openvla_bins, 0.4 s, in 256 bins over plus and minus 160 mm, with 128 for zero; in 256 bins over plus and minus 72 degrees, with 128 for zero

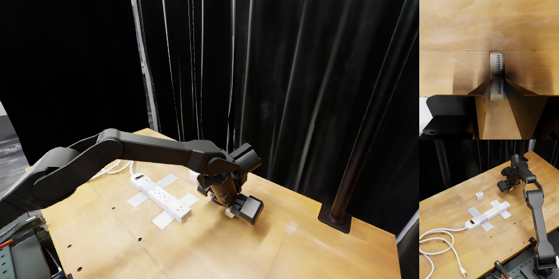R 70 208 523, 27 67 69, 77 27 -58, 20. Camera 438, 0 -90 -44

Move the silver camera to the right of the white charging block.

126 123 123 128 128 128 139
